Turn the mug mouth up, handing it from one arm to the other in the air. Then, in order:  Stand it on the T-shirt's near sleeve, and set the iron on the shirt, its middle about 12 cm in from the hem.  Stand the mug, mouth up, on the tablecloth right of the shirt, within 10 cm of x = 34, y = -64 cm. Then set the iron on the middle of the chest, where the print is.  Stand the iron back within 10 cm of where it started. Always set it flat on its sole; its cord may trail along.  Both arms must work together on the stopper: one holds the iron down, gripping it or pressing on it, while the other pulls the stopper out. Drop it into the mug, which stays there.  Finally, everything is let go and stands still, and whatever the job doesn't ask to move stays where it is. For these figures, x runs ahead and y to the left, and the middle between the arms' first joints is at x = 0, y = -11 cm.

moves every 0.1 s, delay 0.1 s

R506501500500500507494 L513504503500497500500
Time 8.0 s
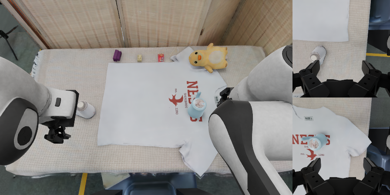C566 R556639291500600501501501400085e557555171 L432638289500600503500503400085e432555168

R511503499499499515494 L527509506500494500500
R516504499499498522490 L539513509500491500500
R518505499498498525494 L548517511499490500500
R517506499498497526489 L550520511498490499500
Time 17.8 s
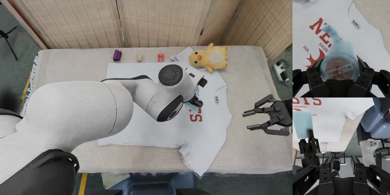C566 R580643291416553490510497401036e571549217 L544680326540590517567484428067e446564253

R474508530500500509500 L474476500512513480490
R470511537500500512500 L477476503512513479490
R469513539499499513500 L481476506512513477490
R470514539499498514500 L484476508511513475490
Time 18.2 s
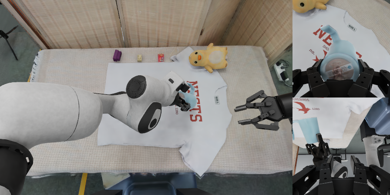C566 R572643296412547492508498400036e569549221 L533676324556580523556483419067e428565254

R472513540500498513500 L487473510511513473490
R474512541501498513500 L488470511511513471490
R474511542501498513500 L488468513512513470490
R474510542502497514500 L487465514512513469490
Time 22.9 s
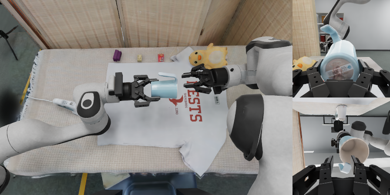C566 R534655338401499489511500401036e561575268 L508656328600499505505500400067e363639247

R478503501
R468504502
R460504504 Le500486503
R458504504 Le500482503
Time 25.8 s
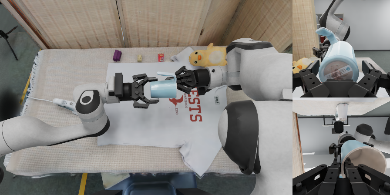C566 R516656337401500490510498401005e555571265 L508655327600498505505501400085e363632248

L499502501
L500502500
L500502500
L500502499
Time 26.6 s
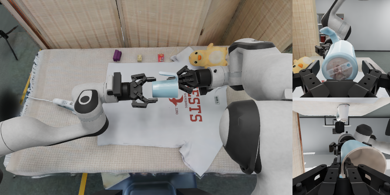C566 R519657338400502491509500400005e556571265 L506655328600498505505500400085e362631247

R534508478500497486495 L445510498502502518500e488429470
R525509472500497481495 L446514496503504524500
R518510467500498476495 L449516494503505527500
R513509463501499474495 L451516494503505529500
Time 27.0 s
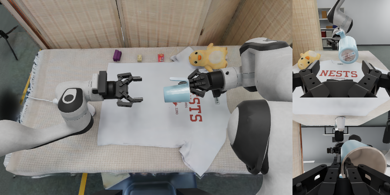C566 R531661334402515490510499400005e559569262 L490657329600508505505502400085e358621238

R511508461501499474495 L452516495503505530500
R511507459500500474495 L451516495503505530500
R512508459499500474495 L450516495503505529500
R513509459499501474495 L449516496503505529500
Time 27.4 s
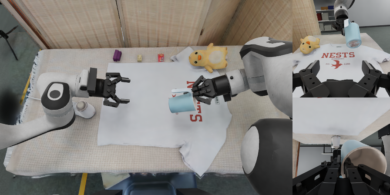C566 R536666325409541489511499401005e558560250 L477661329595531502500506400085e359603233

R513509460499501474495 L448515496503504528500
R513508460499502474495 L448515496502504528500
R513508460499502474495 L448514496502504528500
R514508460499502474495 L448514496502504528500
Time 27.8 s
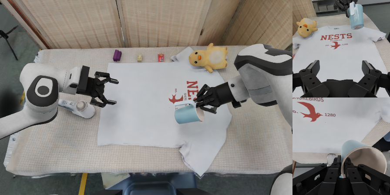C566 R543671313427567489511497401005e560552233 L461666329584555499494508400085e365587228

R514507460500502474495 L448513497503504527500
R513508461500502475495 L448512497503504527500
R512508462501502475495 L448512496502504527500e545450490
R512508463501502474495 L448512496502504527500e546452492
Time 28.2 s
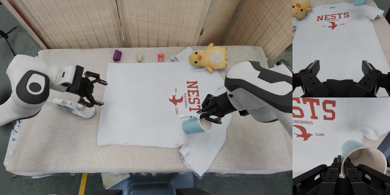C566 R549675303447584489510494401005e563548218 L447670329569572499489508401085e373576225

R514509463501502474495 L448512496502504527500
R516509464502503474495 L447512496502505527500
R518509464502503474495 L446513496502505527500
R519509464503503474495 L445513496502505527500
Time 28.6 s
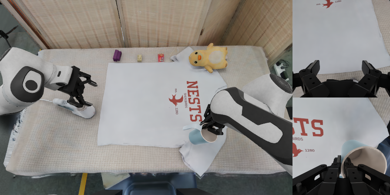C566 R554679293471595490509492401005e565548205 L433673329550586498484507402085e382567224

R519510465503503474495 L445513496503505527500
R519510465503503474495 L445512497503504526500
R514506475503503481495 L460508497502503520500
R509502486503503489495 L463508498502503518500
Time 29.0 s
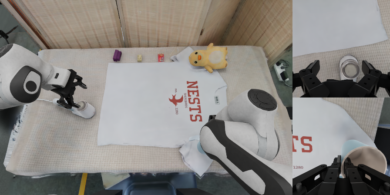C566 R559683283496600491508492401005e563548196 L419676328530595498479504402085e390561224

R506499495503503494495 L467508499503503517500
R506498500502503497495 L469508500503503516500e535484504
R505498501502502497495 L478506499502502512500
R505499501501502497495 L481506498502502511500
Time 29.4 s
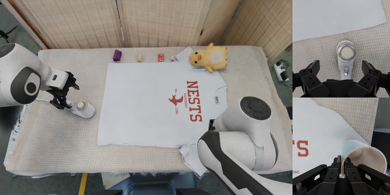C566 R560683282498600493506493400005e561548192 L410678328517598498478502403085e395558225

R503499501 L483505498502503511500
L483506498502503510500
L485506497502502509500
L487506497502501508500
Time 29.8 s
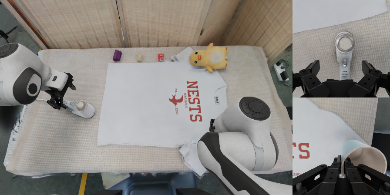C566 R561683282500600494505494400005e561548192 L406679329510600499475501403085e399557226

L488505497502501508500
L489505496502501507500
L490505496501501507500
L493505495501501506500
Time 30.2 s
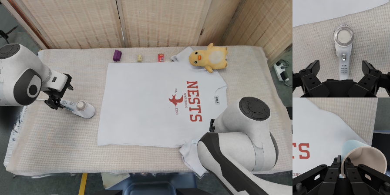C566 R561683282501600494505494400005e561548192 L403679329505600500474501403085e400557226

L497504495501500504500
L499503496501500503500
L500503496501500503500
L500503495
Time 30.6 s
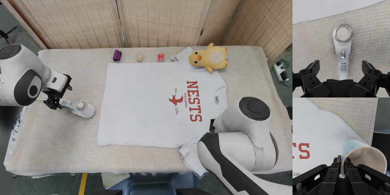C566 R561683282501600494505494400005e561548192 L401680329503600499474500403085e401556227

L500503495
L500503495
L499502496
L500501498
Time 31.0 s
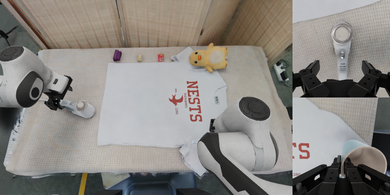C566 R561683282501600494505494400005e561548192 L401680328501600500474500404085e402556227

hold
hold
hold
hold
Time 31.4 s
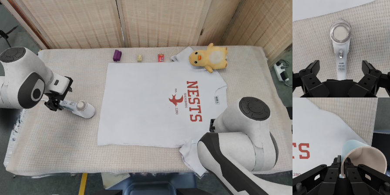C566 R561683282501600494505494400005e561548192 L401680327499600500474500404085e404555227

hold
R500509501 L501512500
R500517502501500500495 L500523500500499499500
R500525502 L500534500
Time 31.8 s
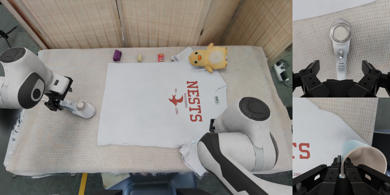C566 R561683282501600495505495400005e561548193 L401681327499600500474500403085e404555227

R501531501 L502540500
R502529500 L504543501
R502525501 L505544503500500496500
R502520502 L505536504500500496500
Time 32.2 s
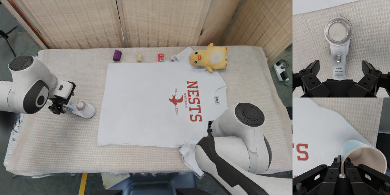C566 R560690282501600496505496400005e560547199 L400692326498600500476500403085e399559232

R502516502 L505528504500500497500
R502512501 L504517505e486513511
R502508500498500501495 L503510506
R502506500498500501540 L502505507500501499460
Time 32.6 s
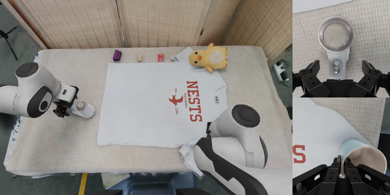C566 R560693282501600495505495400005e560547204 L401698326500600500476500403085e396562234

R502504501499500501540 L501504506500501499460
R501504501499500501540 L500503506500501499460
R501504501499500501531 L500504506500501499460
R501504501499500501523 L500504505500501499460
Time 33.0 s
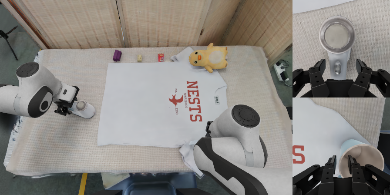C566 R560693282501600495505495400029e560547204 L401698326500600500476500403057e395562235

R501504502499500501514 L501504503500500499460
R500503502499499501506 L501504501499500499460
R499502503 L502504499499500499460
R498501503 L502504499499500499460
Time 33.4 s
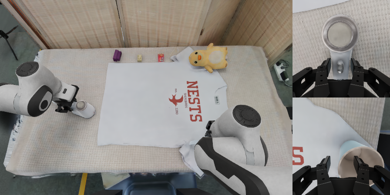C566 R561694281500600494505494400048e560547205 L400698328500600501476501403040e395563235

R498500503 L502504499499500499460
R498500502 L502504499
L502504498
L502504498
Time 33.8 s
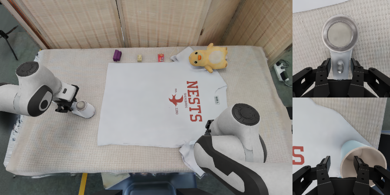C566 R561694282500600494506494400048e560547207 L400698328500600501476501403040e394563235

L502504498
L502489498
L503474499
L503468499
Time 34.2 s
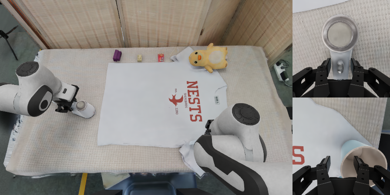C566 R561694282500600494505494400048e560547207 L401698328500600501476501403040e395562235

L510463501499500500490
L516462500499499502490
L528469499499499503490
L537476499499498503490
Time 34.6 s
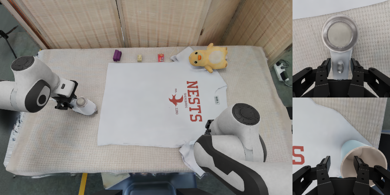C566 R561694282500600494505494400048e560547207 L404692330504600501478502402040e395561233

L541482499499496504490
L545487499499495503490e536487503
L549489499499495503490e535488504
L547489500499495503490
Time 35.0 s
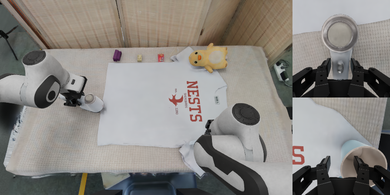C566 R561694282500600494505494400048e560547207 L416689332504600501481501402040e400560235

L544488501500494504490
L541488503500494504490
L539487505500493504490
L539487507501493504490
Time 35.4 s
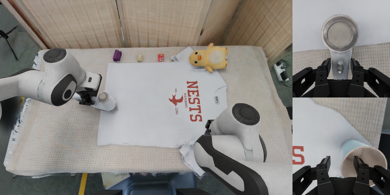C566 R561694282500600494505494400048e560547207 L431689333504600500486500401040e404560239

L539487508501494503490
L540487508501494503490
L541488508500494503490
L541489509500494503490
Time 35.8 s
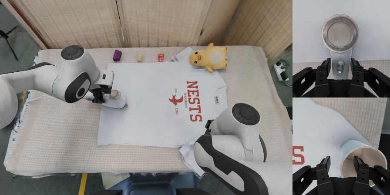C566 R561694282500600494505494400048e560547207 L445688335502600500493500400040e409560243

L543490510500495502490
L543491511500495501490e520503513
L541493511501495501490e518504514
L540495511501495501490
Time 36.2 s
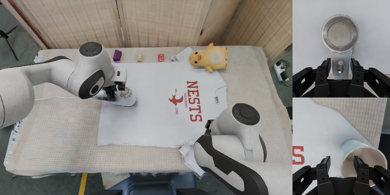C566 R561694282500600494505494400048e560547207 L458688337501600500498500400040e413562247

L530504513502496500490
L519511515503497500490
L510512515503498499490
L505511513503499499490
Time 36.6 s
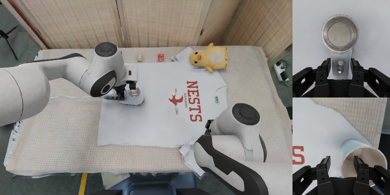C566 R561694282500600494505494400048e560547207 L465692339500600500500500400040e416564252

L504508512503499498490
L504503510503499499490
L504500509503500499490
L504498509504500500490
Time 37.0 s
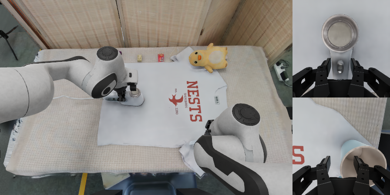C566 R561694282500600494505494400048e560547207 L465697340501600500501500400040e414568256

L504501507503500499490
L504502507
L504504506
L503504503501500499490
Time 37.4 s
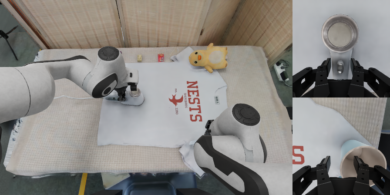C566 R561694282500600494505494400048e560547206 L465697340500600501501501400040e415568256

L502504500500500499490
L502504498499500499490
L502504498499500499540
L502504498499500499540e504500501
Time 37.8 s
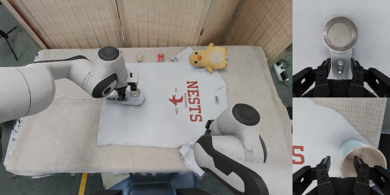C566 R561694282500600494505494400048e560547206 L465697341500600501501501400040e415568257

L502504498499500499540e504500501
L502502499500500499537
L503497501500500499528
L503495502501499499519
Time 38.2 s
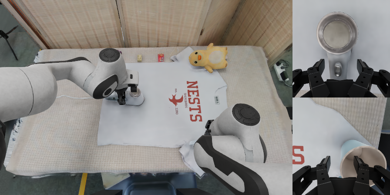C566 R561694282500600494505494400048e560547206 L465700340500600500501500400075e415569257

L502494501501499499510
L501495500
L499496499
L497497498
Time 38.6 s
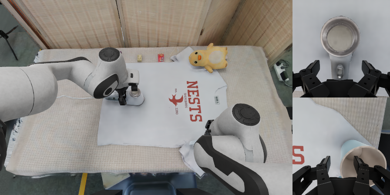C566 R561694282500600494505494400048e560547206 L466699340501600500502500400085e416569257

L497497498
L497497498
L498498498
L498499497
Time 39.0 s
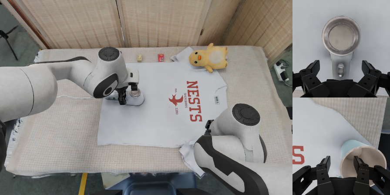C566 R561694282500600494505494400048e560547206 L466698341501600501502501400085e416568257

L498501496
L499501496
L499501497
hold
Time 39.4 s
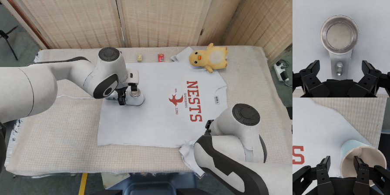C566 R561694282500600494505494400048e560547206 L465698340500600501502501400085e416568256

hold
hold
hold
R500500500500501500460
R500500500500501500460
